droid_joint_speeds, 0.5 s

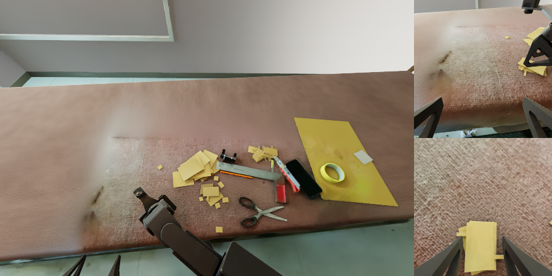R joints -55 -7 74 -53 -52 -9 59, 521 158 27, 28 31 -91, 74 -67 0, 49. L joints -16 -13 9 115 14 -4 -31, 376 291 76, 94 -1 -35, -2 -100 -3, 99. Camera 426 -17 658, 55 -2 -84, -1 -100 1

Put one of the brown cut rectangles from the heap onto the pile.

[-0.10, 0.21, -0.02, -0.15, -0.11, 0.32, 0.06, 0.44, 0.00, 0.00, 0.00, 0.00, 0.00, 0.00, 0.00, 0.01]
